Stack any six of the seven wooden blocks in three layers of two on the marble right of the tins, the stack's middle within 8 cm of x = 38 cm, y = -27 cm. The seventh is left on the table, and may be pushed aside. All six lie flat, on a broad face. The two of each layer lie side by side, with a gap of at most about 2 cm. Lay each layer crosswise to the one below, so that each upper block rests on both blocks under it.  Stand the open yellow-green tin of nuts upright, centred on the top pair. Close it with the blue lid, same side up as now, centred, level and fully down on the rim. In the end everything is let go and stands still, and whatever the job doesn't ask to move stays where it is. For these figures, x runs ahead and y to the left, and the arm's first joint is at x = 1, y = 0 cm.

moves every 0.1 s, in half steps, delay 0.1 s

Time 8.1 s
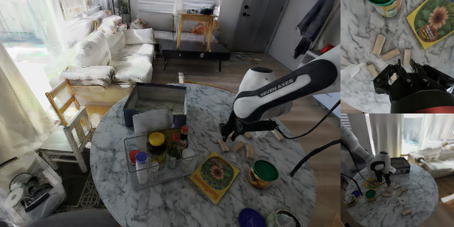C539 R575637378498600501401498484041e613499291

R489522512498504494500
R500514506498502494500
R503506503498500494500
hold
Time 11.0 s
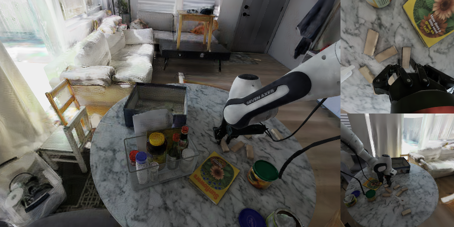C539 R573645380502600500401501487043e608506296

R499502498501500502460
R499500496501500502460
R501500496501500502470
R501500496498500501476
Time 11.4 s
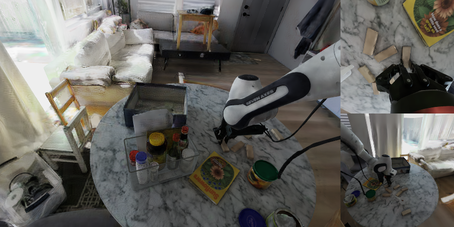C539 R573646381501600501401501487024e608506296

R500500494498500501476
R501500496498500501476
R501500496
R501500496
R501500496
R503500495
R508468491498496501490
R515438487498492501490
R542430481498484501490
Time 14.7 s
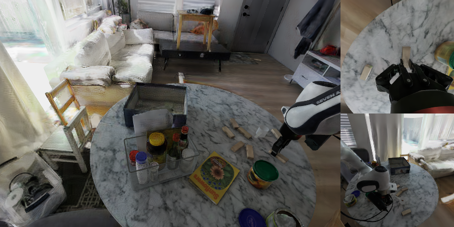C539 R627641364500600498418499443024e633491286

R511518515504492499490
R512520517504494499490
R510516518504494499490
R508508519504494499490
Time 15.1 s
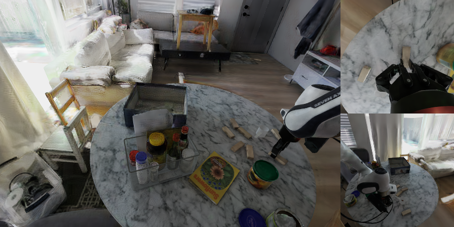C539 R628643363500600498419499441024e633492288

R506504519504496499490
R505498522504496499490
R505498522506496498490
R506498521506496498490
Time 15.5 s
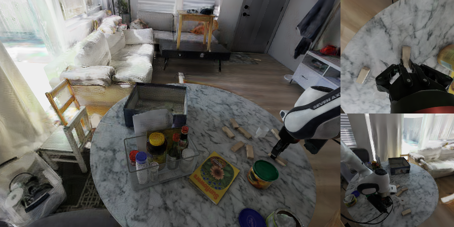C539 R628644363500600498420499440024e633492289

R506498519
R506500513
R505500509
R504502505
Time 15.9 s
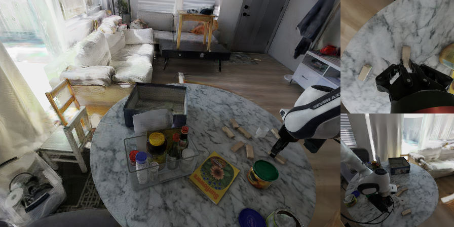C539 R628644365500600500421500439024e633492289

hold
hold
hold
hold
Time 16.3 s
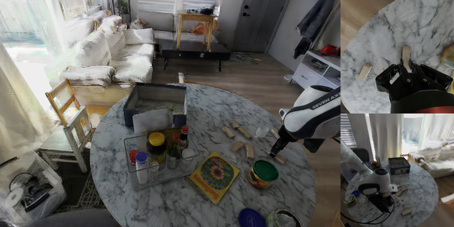C539 R629644366501600500421501439024e633493289

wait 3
R498502499
R496506501
R496506501498500501519
R496506501498500501519
R496504501498500501519
R496502499499500502512
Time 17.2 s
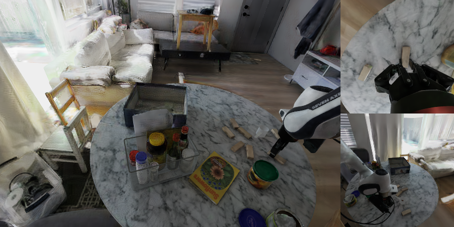C539 R629645366501600500421501439036e633493290

R496502499
R496502499
R496500499
R496500499
R497500497
hold
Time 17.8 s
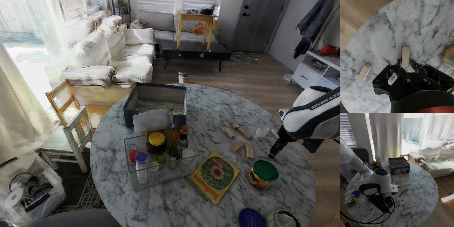C539 R629645366501600500421501439044e633493290

hold
hold
R499468498
R499436498
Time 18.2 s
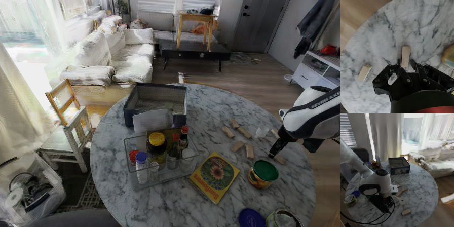C539 R629645366500600500421500439044e633493290

R494392502499484498500
R490358503502468499500
R460380525501446498500
R434418543501430498500
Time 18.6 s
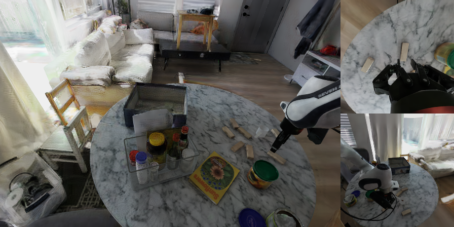C539 R627634368499600499426499432044e634490285

R412470560501422496540
R401512574501418496540
R400536583501418496540
R400548591500416494534
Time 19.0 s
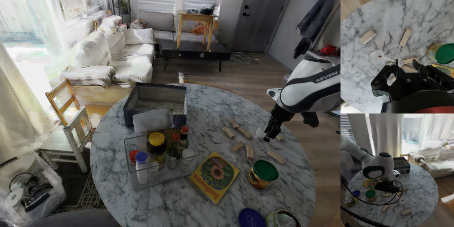C539 R614626376498600500457499410060e632489284

R400552596500416494525
R397550600500416494515
R400552597500418494506
R404556596500420494500
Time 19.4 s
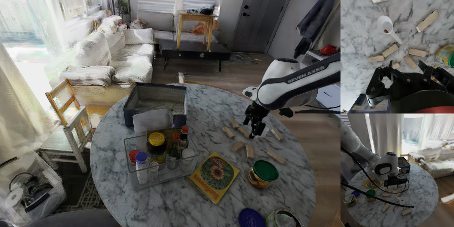C539 R598631387498600500498500400089e629498295

R426560579501434496500
R446562563503446495500
R469556543502464493500
R484546530502476493500
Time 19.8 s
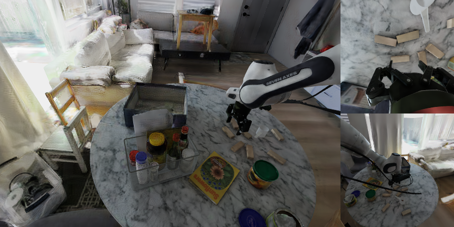C539 R587639396497600499529500404089e626509304

R491528519502486493500
R496514514502492493500
R499506509502494493500
R497502505502496493500
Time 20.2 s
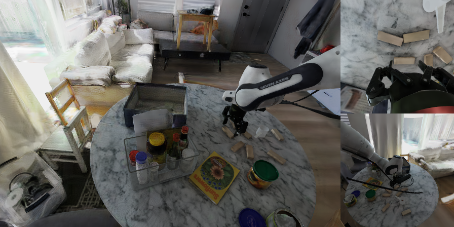C539 R586643399497600499535500406089e625514308

R499502502502496493500
R499504502502496493500
R499504502502498493500
R499504502
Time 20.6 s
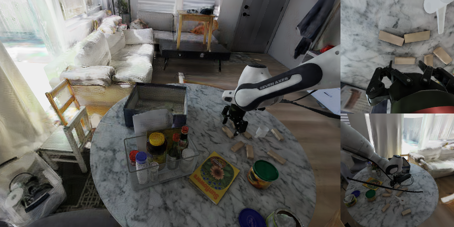C539 R586643399498600499538500407089e625514308

hold
R502502501
R504500501
hold
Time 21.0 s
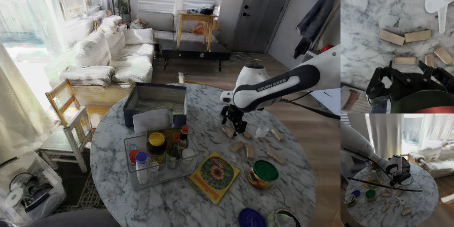C539 R585643399500600499538499407089e624514308

hold
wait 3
R499508502
R497516505
R497524505
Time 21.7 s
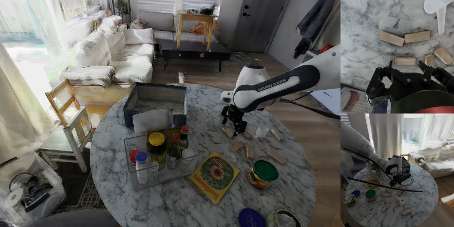C539 R586644400501600499537499407089e624514308

R499530502
R499526502
R497518505
R496510507
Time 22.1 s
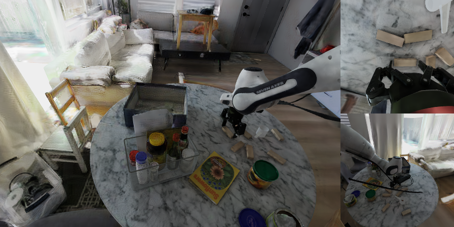C539 R586647399501600498537498407089e624516309

R497504509
R497502509
R498502507
R498504507
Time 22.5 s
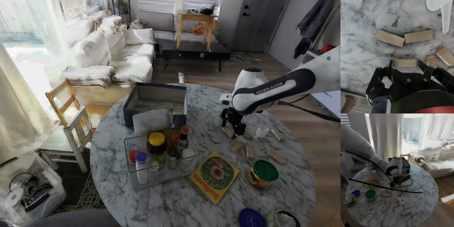C539 R586647399501600498537498407089e623516309

R497504505
R499504502501500502460
R500502500501500502460
R500500500501500502460
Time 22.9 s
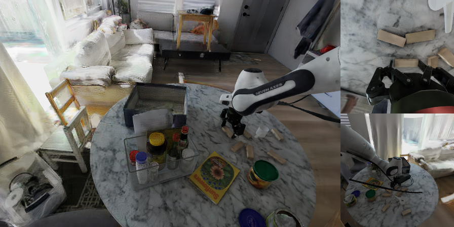C539 R586648400501600499537499407082e623517309

R500498500501500502460
R501500498500500500460
R501500498500500500460
R501500498500500500460
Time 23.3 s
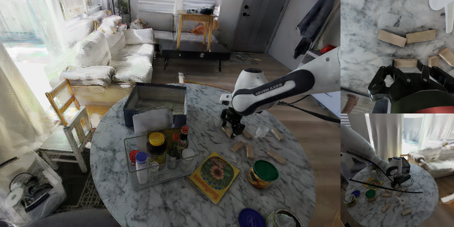C539 R585648400500600500537500407075e623517309

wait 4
R505470490
R510440484498496501490
R529432464498492501490
R549430441498488501490
R563438420496486501490
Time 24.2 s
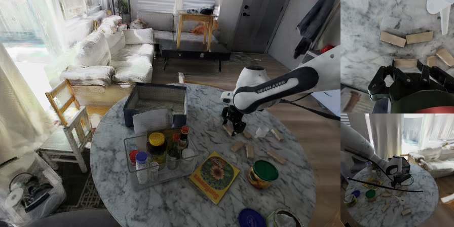C539 R587644400500600501538501407075e624514307

R570454408496484501490
R571466403499484502490
R568476402499484502490
R568480400499484502490
